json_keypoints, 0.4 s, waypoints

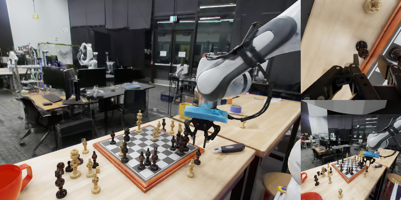R 338 -81 93, 1 0 -100, 91 42 1, 34. Camera 38 477 419, 71 -66 -25, -67 -74 4
{"arm": {"points": [336.8, -80.4, 213.4, 314.2, -91.8, 93.1, 362.7, -69.3, 93.7]}}

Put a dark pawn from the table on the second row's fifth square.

{"arm": {"points": [338.9, -84.8, 188.5, 315.9, -96.3, 68.3, 364.5, -73.7, 68.7]}}
